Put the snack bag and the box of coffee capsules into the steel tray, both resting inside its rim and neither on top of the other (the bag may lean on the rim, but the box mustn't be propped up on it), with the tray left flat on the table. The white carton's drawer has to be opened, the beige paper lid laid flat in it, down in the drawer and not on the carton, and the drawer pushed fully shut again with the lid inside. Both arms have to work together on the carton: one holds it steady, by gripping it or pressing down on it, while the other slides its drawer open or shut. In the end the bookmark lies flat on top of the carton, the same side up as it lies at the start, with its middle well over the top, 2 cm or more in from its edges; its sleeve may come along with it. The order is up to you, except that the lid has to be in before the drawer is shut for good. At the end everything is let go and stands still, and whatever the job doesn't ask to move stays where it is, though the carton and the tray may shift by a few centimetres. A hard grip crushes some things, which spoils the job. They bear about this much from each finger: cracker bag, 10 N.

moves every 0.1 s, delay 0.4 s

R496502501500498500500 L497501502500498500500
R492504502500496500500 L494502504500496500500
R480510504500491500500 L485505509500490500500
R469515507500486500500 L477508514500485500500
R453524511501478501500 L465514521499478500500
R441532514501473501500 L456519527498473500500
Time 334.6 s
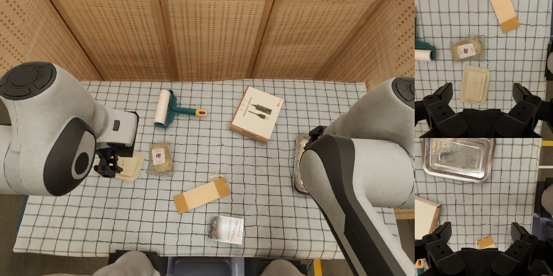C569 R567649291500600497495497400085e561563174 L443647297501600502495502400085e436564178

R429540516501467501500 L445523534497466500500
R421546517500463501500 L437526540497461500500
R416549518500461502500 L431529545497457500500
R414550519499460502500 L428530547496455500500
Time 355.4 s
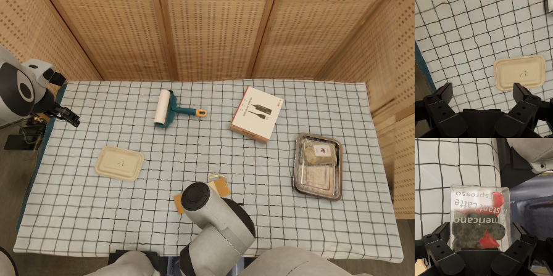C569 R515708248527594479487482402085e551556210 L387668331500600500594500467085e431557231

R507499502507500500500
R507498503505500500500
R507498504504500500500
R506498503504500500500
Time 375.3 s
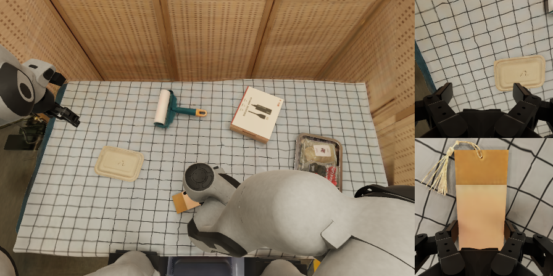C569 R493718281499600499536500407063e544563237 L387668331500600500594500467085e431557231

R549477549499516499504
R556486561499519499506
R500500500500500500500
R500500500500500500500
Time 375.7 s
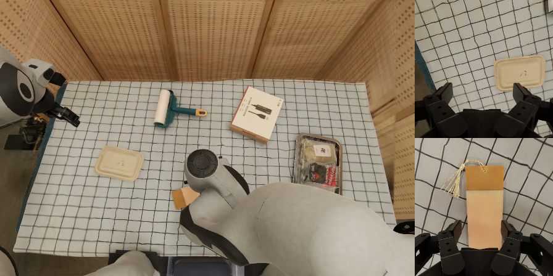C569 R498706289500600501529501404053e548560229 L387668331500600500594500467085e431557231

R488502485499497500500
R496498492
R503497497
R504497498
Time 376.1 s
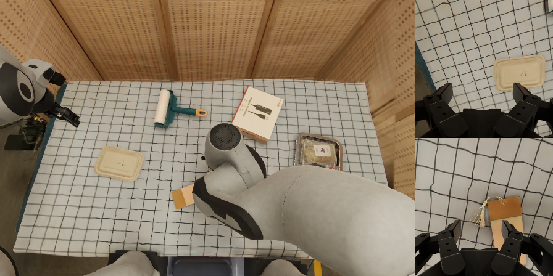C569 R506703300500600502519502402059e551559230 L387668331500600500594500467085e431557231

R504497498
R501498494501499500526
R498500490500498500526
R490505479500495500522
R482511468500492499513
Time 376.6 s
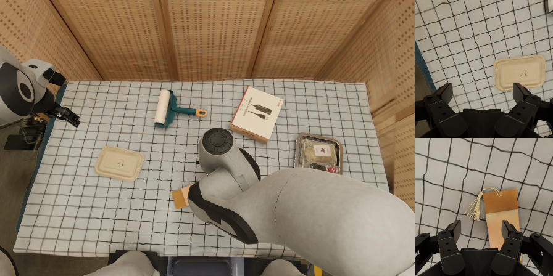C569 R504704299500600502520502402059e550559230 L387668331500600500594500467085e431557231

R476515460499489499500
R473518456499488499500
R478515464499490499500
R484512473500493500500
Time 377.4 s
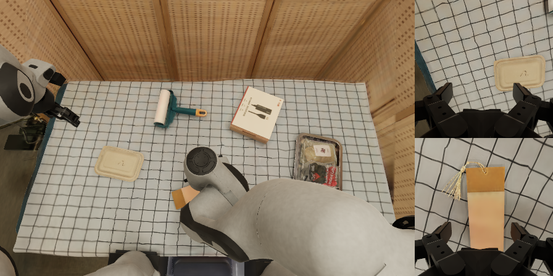C569 R494709285500600500532500405085e547560231 L387668331500600500594500467085e431557231

R501500496
R501500496
R501500496
R501500496
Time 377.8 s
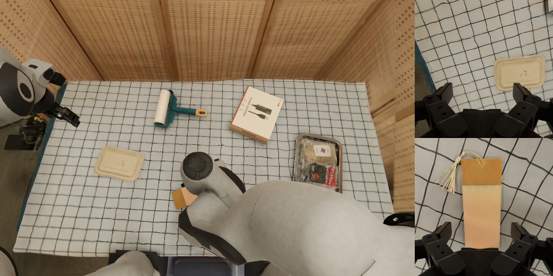C569 R493710284500600500533500406085e546560231 L387668331500600500594500467085e431557231

R501500497
R501499499
hold
R501498500
R501498501
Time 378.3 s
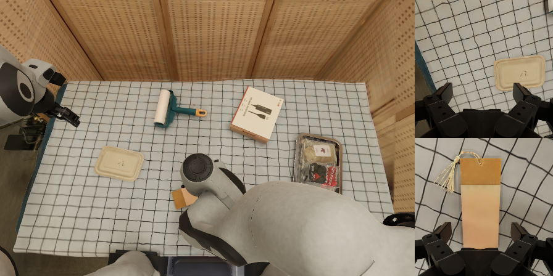C569 R494710283500600500534500406085e546560231 L387668331500600500594500467085e431557231

R501498501
R501498500
hold
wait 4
R499505501
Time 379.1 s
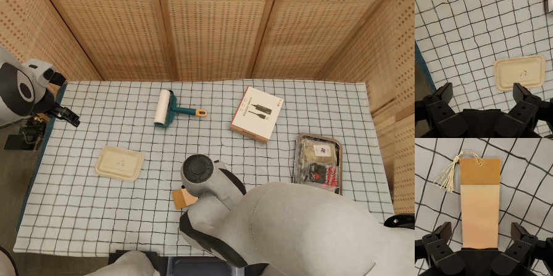C569 R494710283500600500534500406085e546560231 L387668331500600500594500467085e431557231

R499510502
R498518503
R498527503
R497531503
R497533502
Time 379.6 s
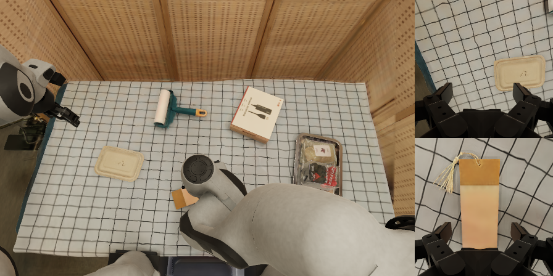C569 R494710283501600501534500406085e546560231 L387668331500600500594500467085e431557231

R496529502
R495525504
R494518506
R493513507
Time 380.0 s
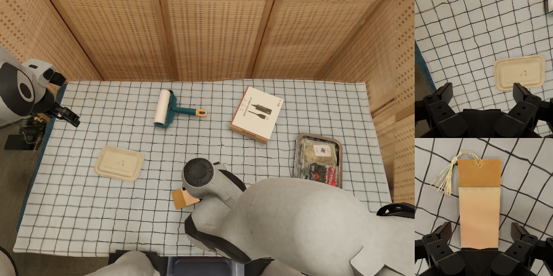C569 R495715283501600502534501406085e545562235 L387668331500600500594500467085e431557231

R494510507
R494508507
R495508507499500500488
R495508507499500500488
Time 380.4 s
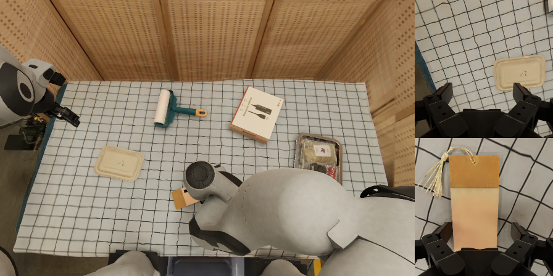C569 R495719282501600501534500406085e543564239 L387668331500600500594500467085e431557231

R496507506499500500491
R497506504
R498504502
R499502500
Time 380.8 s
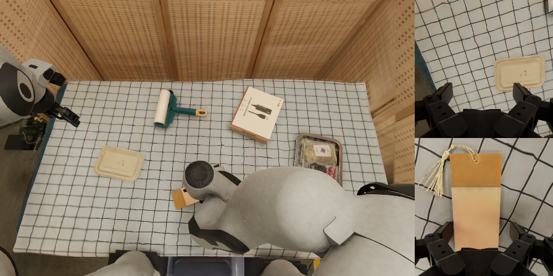C569 R494720283500600501534500406073e543565240 L387668331500600500594500467085e431557231

hold
hold
hold
hold
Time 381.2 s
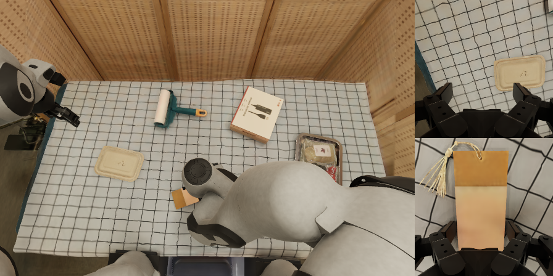C569 R493721284500600500534500406073e542566242 L387668331500600500594500467085e431557231

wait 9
R500501499500499500492
R500501499500499500492
R500501499500499500495
R501503498
R501503498
R501503498
R501503498
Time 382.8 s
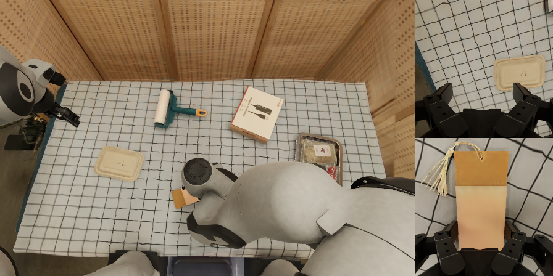C569 R493720284500600501534501406065e542566242 L387668331500600500594500467085e431557231

R501503498
R501503498
R501503498
R501503498
R501503498
R501503498
R501503498
R501503498
R501503498
R501503498
R501503498
R501503498
R501503498
R501503498
R501503498
R501503498
R501503498
R501503498
R501503498
R501503498
R501500498
R501497498
R501494498
R501490498
R501487498
R501485498
R503485498
R506486498
R508487498
R508488497
R508489497
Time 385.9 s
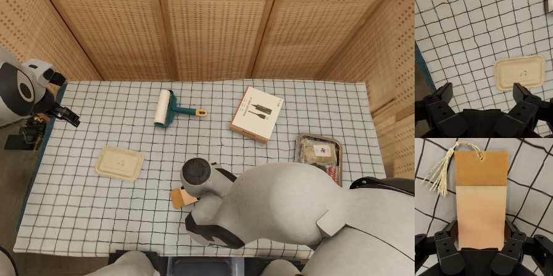C569 R491720284499600501534501406065e542565241 L387668331500600500594500467085e431557231

R508490497
R507492497
R505496496
R503499496
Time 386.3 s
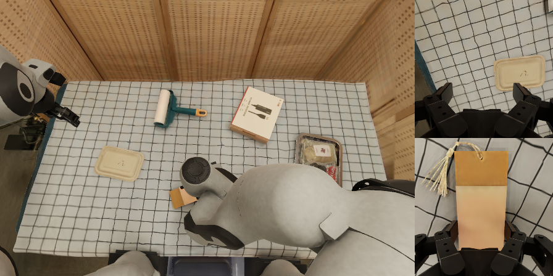C569 R492718285500600500534500406065e543565240 L387668331500600500594500467085e431557231

R501501497
R500502499
R499502501
R498502502
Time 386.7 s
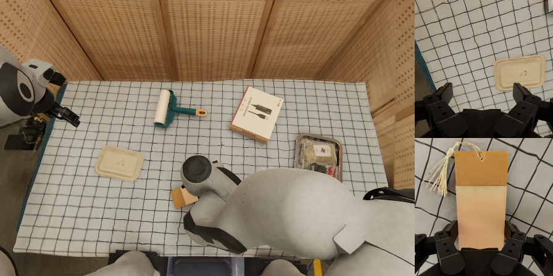C569 R493716284501600500535500406065e544563238 L387668331500600500594500467085e431557231

R498501502
R498501502
R498501502
R498501502
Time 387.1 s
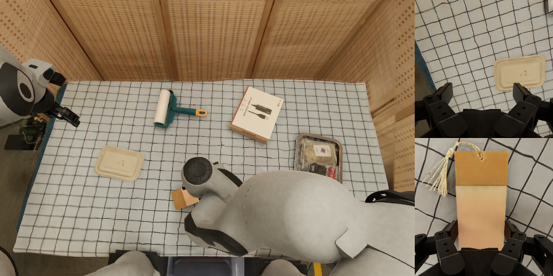C569 R494716284501600500535500406065e544563237 L387668331500600500594500467085e431557231

R498501502
R498501502
R498501502
R498501502
R498502502
R499502501
R499502500
R499502500
R499502500
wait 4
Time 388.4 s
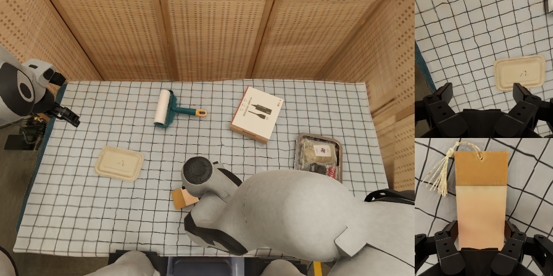C569 R493716284500600500535500406065e544563238 L387668331500600500594500467085e431557231

hold
R500494500
R500488500
R503475503
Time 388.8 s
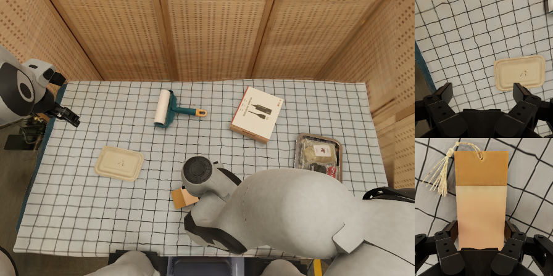C569 R493717284500600500534500406065e544563238 L387668331500600500594500467085e431557231

R506461505
R513457511500502498500
R519458515500504497500
R529467526500508497500
R537476534500512498500
R548485548499516498500
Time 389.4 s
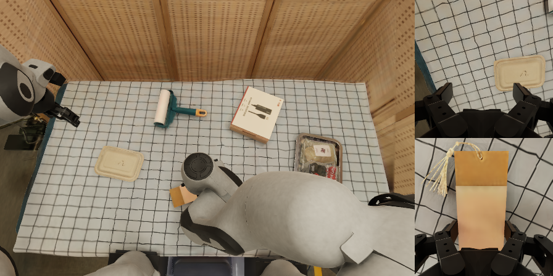C569 R493711286498600500533500406065e546562235 L387668331500600500594500467085e431557231

R555492559498519498500
R559495567498521499500
R558499571498521499500
R556502573497521499500
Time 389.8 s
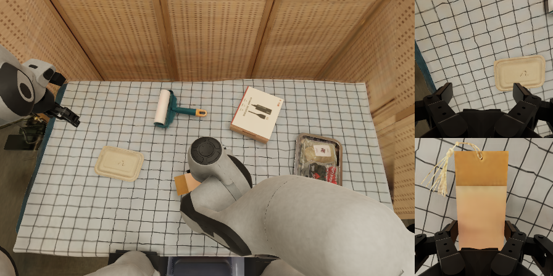C569 R501703297499600502523502403065e550560230 L387668331500600500594500467085e431557231

R555504573497521499500
R553504574496521499500
R552504575497522499500
R549504572497522499500
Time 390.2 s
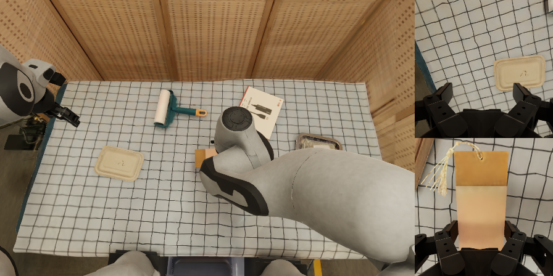C569 R520701318499600503500503400065e554561237 L387668331500600500594500467085e431557231

R546504570497521499500
R538504560496519499500
R530504551496516500500
R519503537497512500500
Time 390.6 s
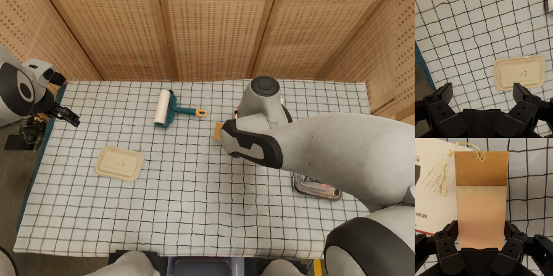C569 R538702340500600503478503402065e557566248 L387668331500600500594500467085e431557231

R510502525497509501500
R503500513497506501500
R498499504497504501500
R497497500497503501500
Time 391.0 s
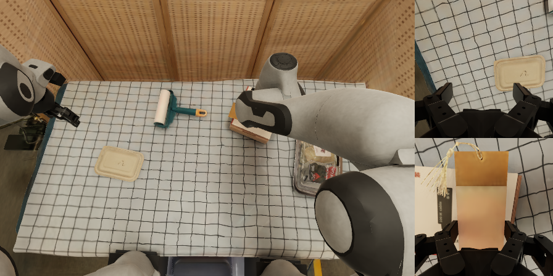C569 R551703356501600502463502407065e559572258 L387668331500600500594500467085e431557231

R497497497497503501500
R497497497497503500500
R497497496497502500500
R497497497
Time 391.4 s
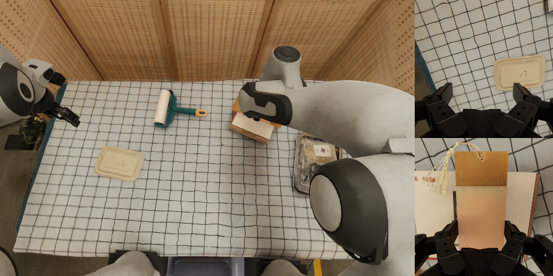C569 R552704360501600502460502408065e560575261 L387668331500600500594500467085e431557231

R497498498
R497499499
R498499499
hold
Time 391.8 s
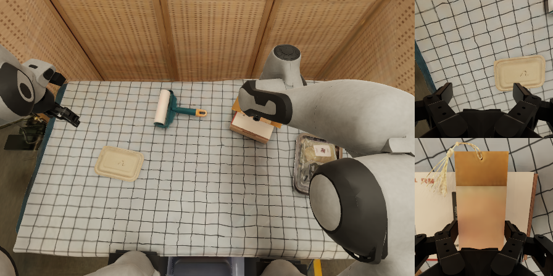C569 R552703360501600500459500409065e560575261 L387668331500600500594500467085e431557231

hold
hold
hold
R501503500
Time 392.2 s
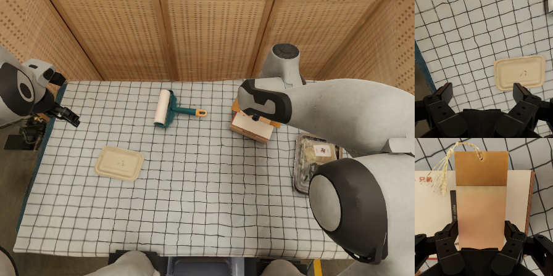C569 R551703360501600499458499409065e560575261 L387668331500600500594500467085e431557231

R501507499
R501513499
R501518500
R501519500
R501518502
R501515504
R501513505503500501500
R501509506503500500500
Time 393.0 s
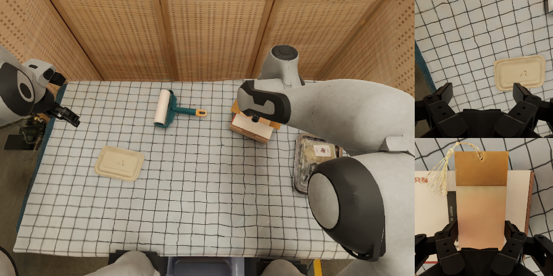C569 R551706358501600497458498409065e560576262 L387668331500600500594500467085e431557231

R502506506503500500500
R502504505
R502503505
R502503505503500500520
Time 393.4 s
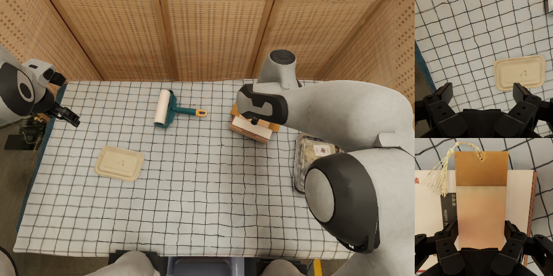C569 R551709358501600497458497409065e560577264 L387668331500600500594500467085e431557231

R502503505503500500520
R502503504502500500516
R502503502501500500507
R501502500
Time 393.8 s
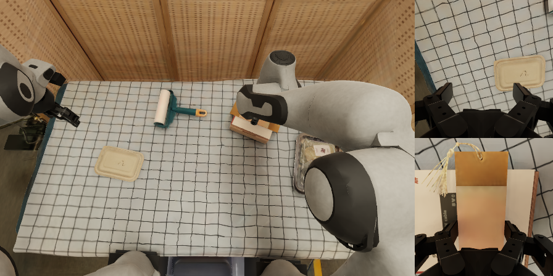C569 R551709359500600498458498409068e560578264 L387668331500600500594500467085e431557231

hold
hold
hold
hold
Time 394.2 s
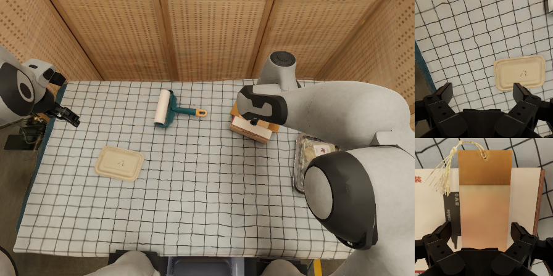C569 R551710360500600499458499409085e560578265 L387668331500600500594500467085e431557231

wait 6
R500494499 L501504499500500501460
R500489499 L501508498501499503460
R502477501 L504519494502499507460
R503467502 L507530492504499511463
R505467503500499503460 L512541488506499515472
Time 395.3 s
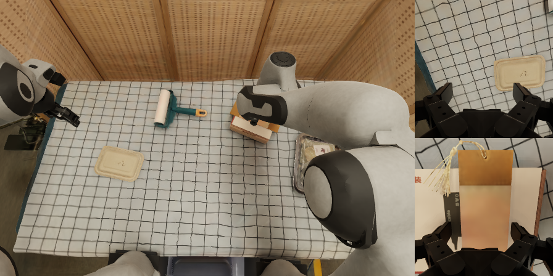C569 R551710360500600499458499409085e560578265 L387668331500600500594500467082e431557231

R506472503499498506460 L516548484507499518481
R508479505500496514460 L518551482508499519491
R509486507500494521460 L519552481509500518500
R512491513501491530460 L519551482509500517500
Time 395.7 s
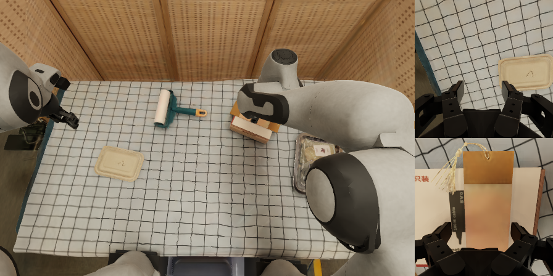C569 R552704362500600502458501409076e561576263 L387676330488599502594512467041e431557231

R515493519502489536460 L517549484509499516500
R511496518502491528460 L513537489507499510500
R507500520502492526469 L512534491507499509500
R499503519502491525479 L511533493506499509500
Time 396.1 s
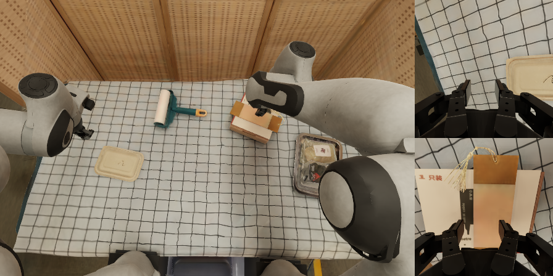C569 R554700363484599503462497408041e566576261 L390689325468595508589533468036e431558233

R493505518502492522489 L510528494506499508500
R495506519502494518500 L511524495504498506500
R496509516501496512500 L508515497502498503500
R495511514501497509500 L504507499
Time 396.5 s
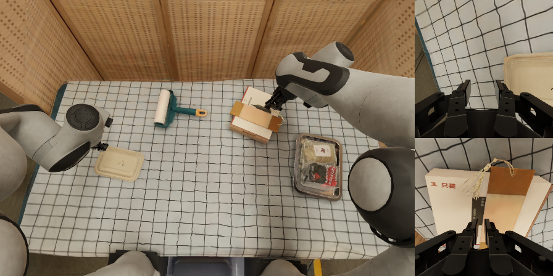C569 R561699366459591503470490405001e577579263 L392700321455588514583547471036e429559239

R493507510500497507499 L501502501
R492503508500498506499
R493498507500498505499
R494495506500498505499
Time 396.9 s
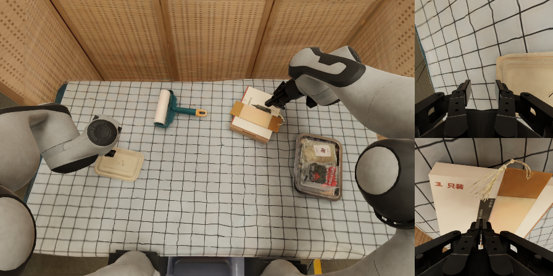C569 R562703369449586503475489404001e582584267 L395706319452586516582551473036e429561243

R495495505500498504499
R495495504500498504499 L502501501
R496497503500499504499
R498499502
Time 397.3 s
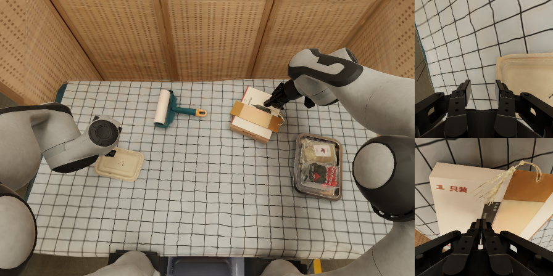C569 R561705370448585503476488404001e583586269 L394705320451586516582552474036e429561243

hold
hold
hold
hold
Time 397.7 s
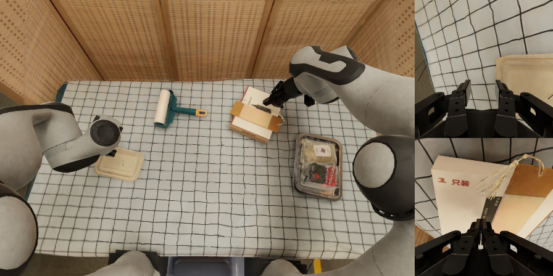C569 R560703371445584502477488403001e583587269 L395705320451585516581552474036e429561244

hold
hold
hold
hold
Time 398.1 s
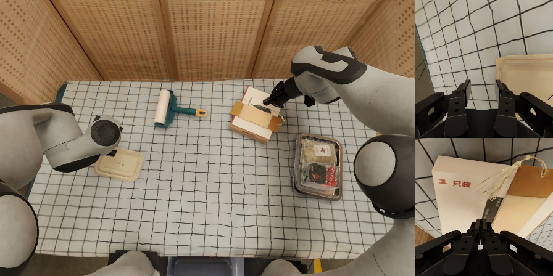C569 R560704371444583502478487403001e584587269 L395706320451586516581552473036e429561244

L498504501
L496509502
L495519503
L493527503
L493530502
L494529502
L496525502
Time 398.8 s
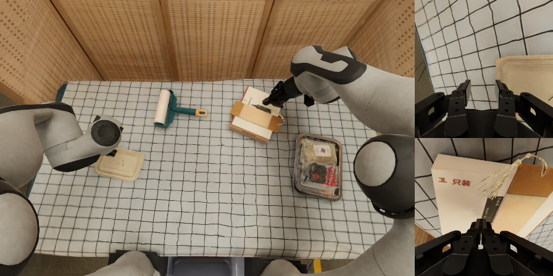C569 R560704372444583502478487403001e584587269 L395707320450585516581552474036e428562246

L497520502
L497513502
L498510501
L503507497
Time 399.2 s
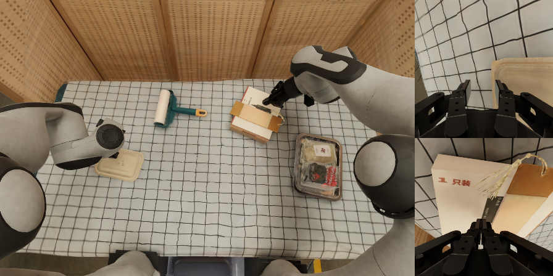C569 R560704372444583502478487403001e584587269 L394715321450585516581553473036e426565252

L509505494
L521504488
L532504482500501499500
L542504476
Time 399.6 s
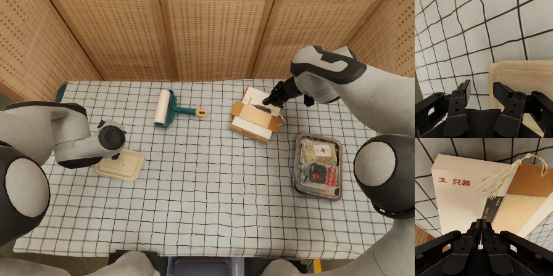C569 R560703372444583502478487403001e584587269 L393717321449585516581553474036e426567255

L547503470499502499500
L547501467
L546500465
L544500464
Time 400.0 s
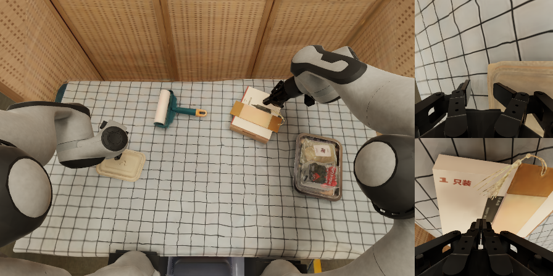C569 R560703372444583502478488403001e584587269 L398718320450585516581553474036e427567255

L544500463499500498500
L543500463
L542500462
L541499462498500499500
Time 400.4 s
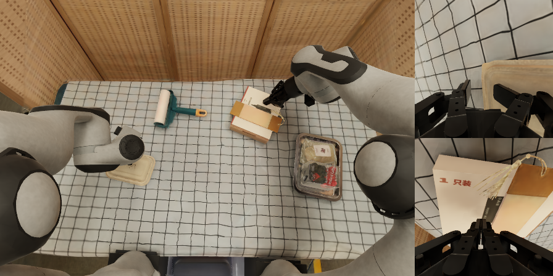C569 R560703372444583502478487403001e584587269 L410718315450585518580553472036e431565253

L541499463
L541499463
L540499464
L539499464
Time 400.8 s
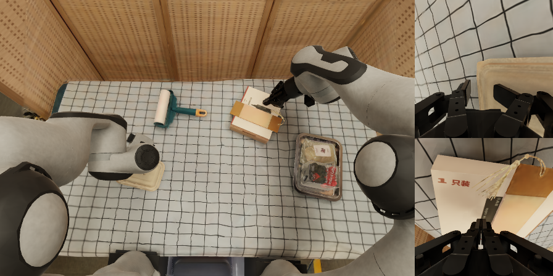C569 R560703371444583502478487403001e584587269 L422718309451585519580553472036e436563250

L538499465
L538499465499500500500
L534498467
L526499471
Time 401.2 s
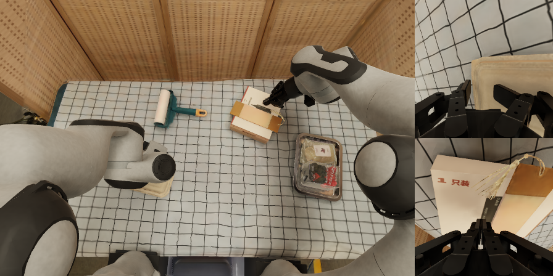C569 R560703371445583502477487403001e584587269 L434718303451585519580552471036e440562247

L521499474
L517499477
L514499479
L513499480
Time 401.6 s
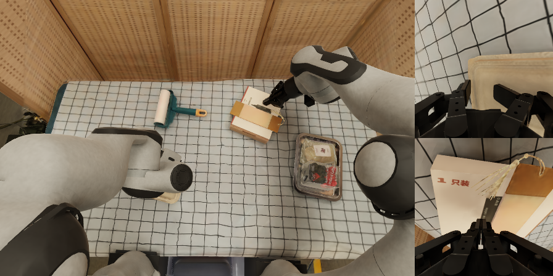C569 R560703371445583502477487403001e584587269 L445718296451585520579553470036e444561245

L510499482
L507499484
L506499484
L505499484
